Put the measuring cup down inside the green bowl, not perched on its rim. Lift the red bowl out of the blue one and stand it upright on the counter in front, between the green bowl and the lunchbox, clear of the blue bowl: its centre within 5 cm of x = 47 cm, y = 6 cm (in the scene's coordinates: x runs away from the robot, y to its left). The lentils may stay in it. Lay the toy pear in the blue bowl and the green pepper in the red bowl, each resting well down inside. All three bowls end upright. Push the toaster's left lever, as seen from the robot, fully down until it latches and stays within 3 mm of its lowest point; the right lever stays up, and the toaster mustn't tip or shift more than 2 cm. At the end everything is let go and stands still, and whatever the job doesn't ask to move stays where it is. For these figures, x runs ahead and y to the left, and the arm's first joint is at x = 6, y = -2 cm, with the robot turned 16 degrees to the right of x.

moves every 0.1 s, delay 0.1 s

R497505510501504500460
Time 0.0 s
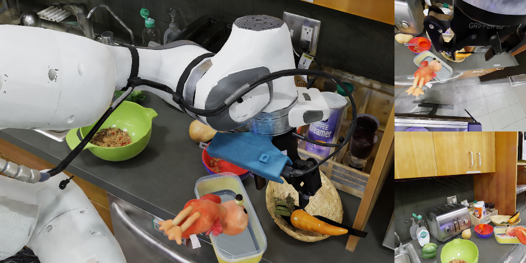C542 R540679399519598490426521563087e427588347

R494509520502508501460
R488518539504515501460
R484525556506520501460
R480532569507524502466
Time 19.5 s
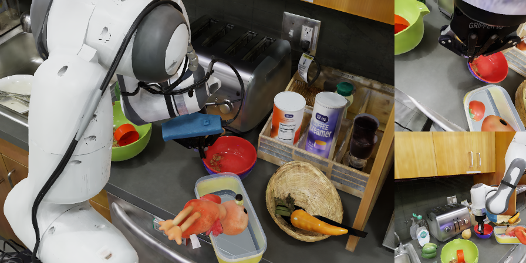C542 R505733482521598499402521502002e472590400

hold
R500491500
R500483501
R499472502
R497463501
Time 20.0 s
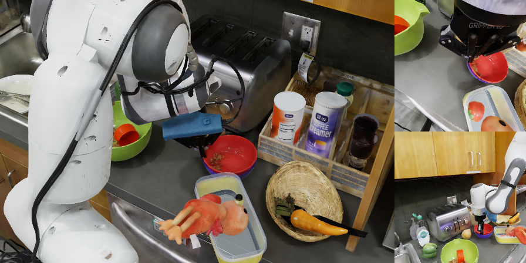C542 R506732483521598500402521502002e472589399

R496459498
R495459495
R496470493
R496481491497501500498
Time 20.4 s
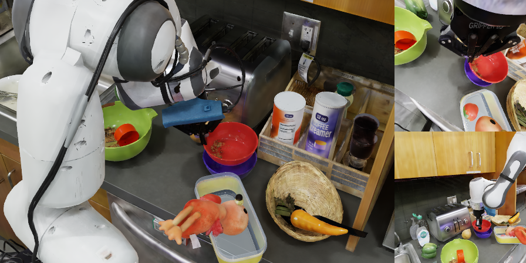C542 R506723485521598502402521502002e468587396

R496490490497501501498
R495495490497501502498
R495496490497501502498
R495496490497501502498
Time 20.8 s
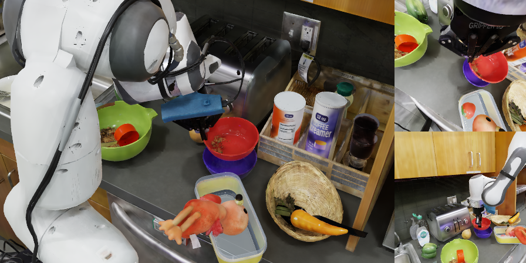C542 R506720485522598502402522502002e466586394

R496496492
R498495494
R499497496
R500499497
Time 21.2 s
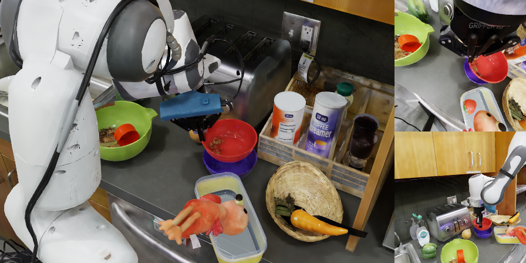C542 R505719484521598500402521502002e465585393

R500501498
R500501498
R499501500
hold
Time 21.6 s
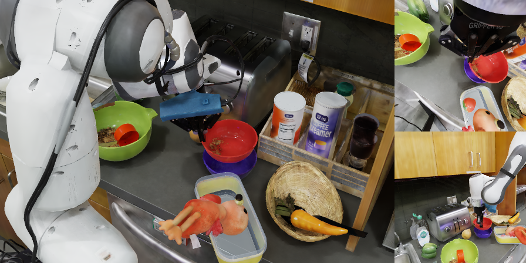C542 R505719483521598499402521502002e465585392

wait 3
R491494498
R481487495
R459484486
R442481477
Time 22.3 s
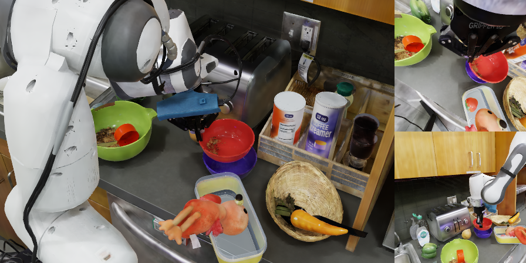C542 R502718483520598500402520503002e463584391

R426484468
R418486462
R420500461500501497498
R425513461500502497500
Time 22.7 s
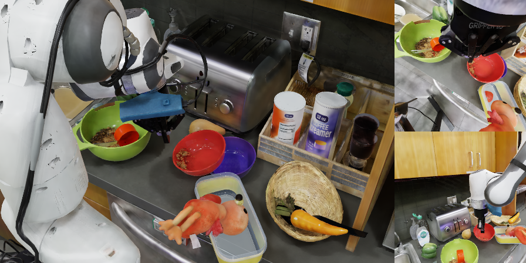C542 R479715476518598500402518500000e452582383

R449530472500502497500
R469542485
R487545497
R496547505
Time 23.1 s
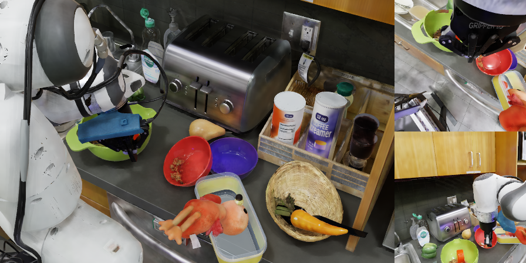C542 R463722466523597498403523500000e445582378

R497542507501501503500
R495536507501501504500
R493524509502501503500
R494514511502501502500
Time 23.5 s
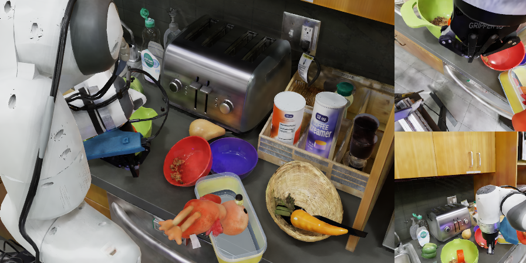C542 R464732464522597497403523500000e452583387

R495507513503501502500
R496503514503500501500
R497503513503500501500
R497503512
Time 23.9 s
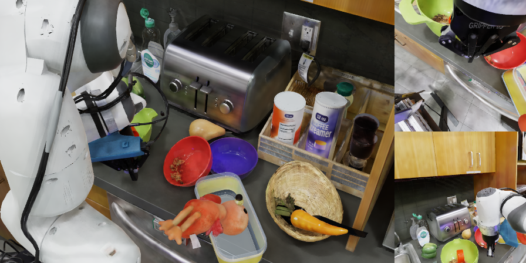C542 R463734464522598498402522501000e454583389

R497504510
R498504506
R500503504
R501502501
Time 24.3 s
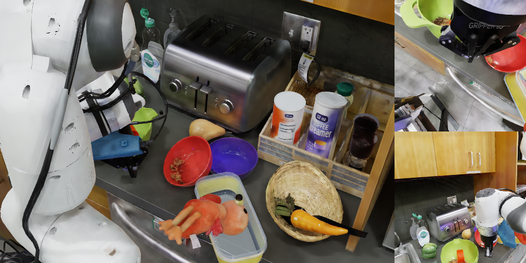C542 R462735467521598500402521501000e455584391

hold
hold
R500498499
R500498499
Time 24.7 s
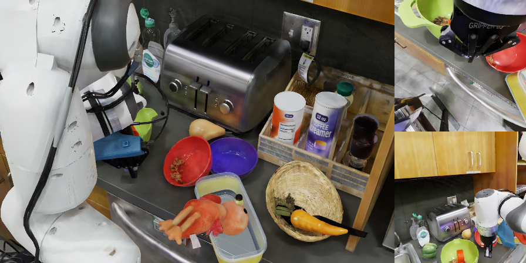C542 R462735467520598499402520502000e456584392

R500498499
R500498499
R500498499
R500498499
R500498499
R501490499501508498530
R502482498503515496530
R507469497505529494527
R511459494507539491518
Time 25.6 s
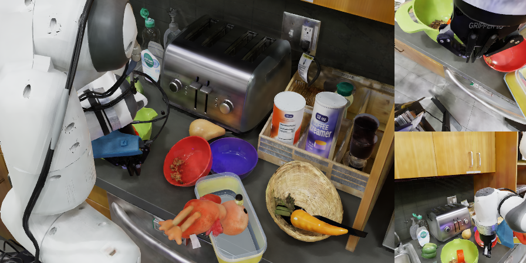C542 R463733468521598500403521511016e455584390

R519458505509547489509
R526461517511551487500
R530470528513553488500
R534478536514554488500
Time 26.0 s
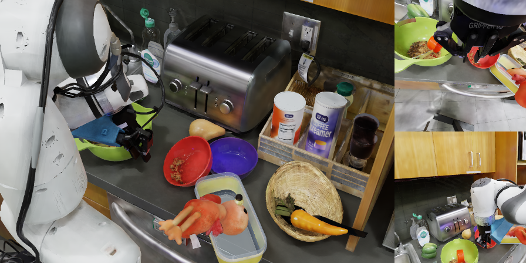C542 R469722471531595500421526555030e449582383

R537487541516554489500
R536494545517554490500
R534503543517550491500
R533509540517547492500
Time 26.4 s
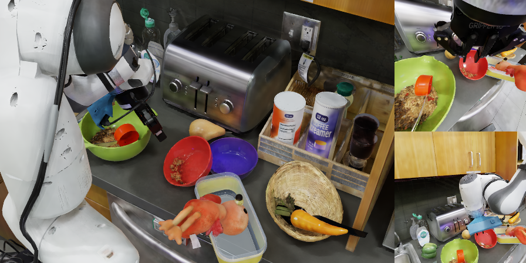C542 R480714482544590499465518592030e453583388

R527517529513538494500
R521522519510530495500
R511520509504519497500
R504515504501511498500
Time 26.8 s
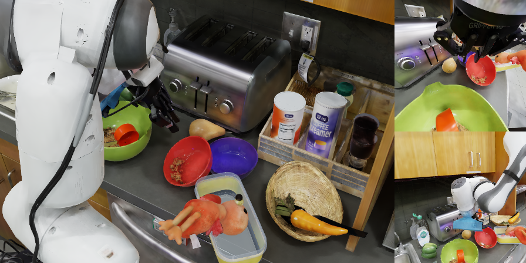C542 R489716491549587497502502600030e462587398

R500509502499505499500
R500504501498503499500
R501503499497502499500
R501504499497502499500
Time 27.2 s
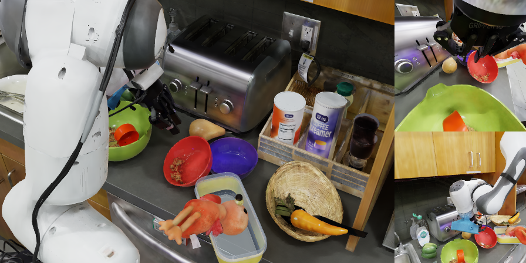C542 R489718492549587496508500600030e464588401

R500505499
R500505500
R500504500
hold
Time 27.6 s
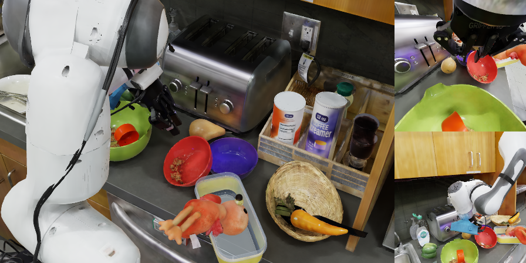C542 R489719491550586493509502600030e465589402

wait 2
R500498500
R500498499
R500498499
R500498499
R500498499
R500498499
R500498499
R506505499502499500494
R512511499504498500494
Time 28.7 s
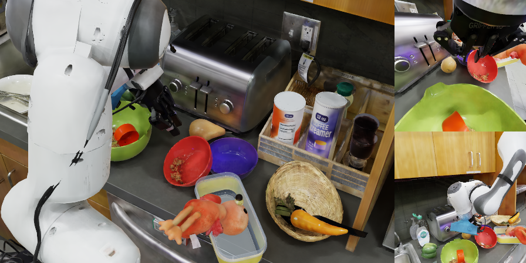C542 R489719492550587493510503600030e466589403

R516519499505498500494
R515527498505498501500
R510529496504498503500
R506529496503499503500
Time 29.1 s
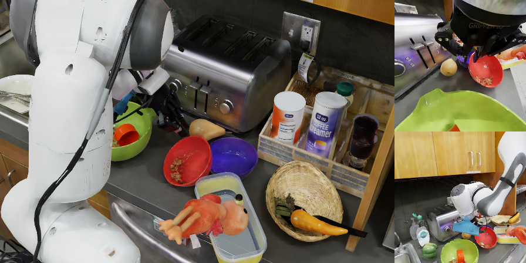C542 R494722492552585496508500600024e467590403

R501522498502499504500
R498515499502499504500
R497510501502499503500
R497508501502499503500
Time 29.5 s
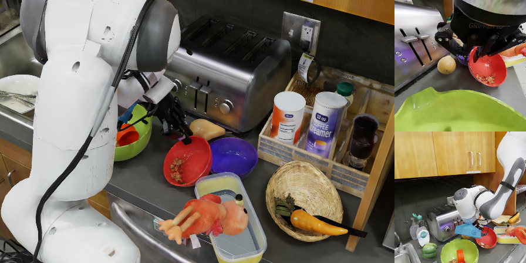C542 R496726491552585496508500600024e469591405

R497507501502499503500
R497508501502500503500
R498507500502500503500
R499506499
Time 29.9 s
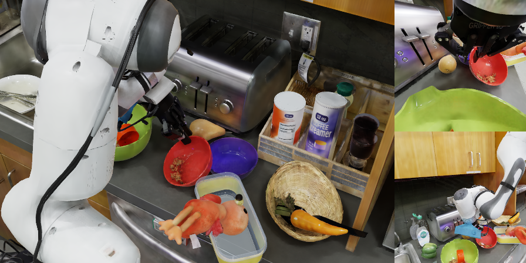C542 R496727491551586497507499600024e469591405

R499504499
hold
hold
hold
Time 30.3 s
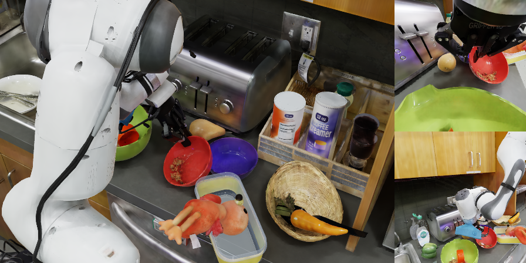C542 R496729491549587498508498600024e470591405

hold
R499498500500500499476
R499498500500500499476
R499498500500500499479
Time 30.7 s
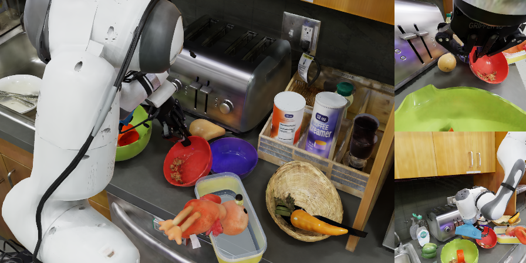C542 R496729491549587498508498600016e470591405

R499498500500500499489
R499498500
R500498499
R497493499499500501500
